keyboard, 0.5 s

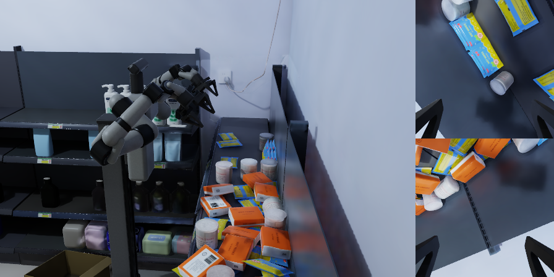R -5 463 1499, 74 66 -14, 49 -38 79, 89. L 17 490 1903, 61 73 -30, -49 65 59, 89. Camera 788, 0 34 94, 100 0 0

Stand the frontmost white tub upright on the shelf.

R> d18 f45 s7 i5 e5 j9 L> d7 f49 s48 k13 q4 j14 x1
